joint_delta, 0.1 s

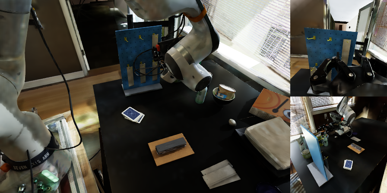R joints -14 31 10 -117 90 97 28, 598 212 301, 16 99 -1, 98 -16 10, 55. Camera 160 -400 626, 37 66 -65, 86 -51 -2

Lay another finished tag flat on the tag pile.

R516500520484562541534501
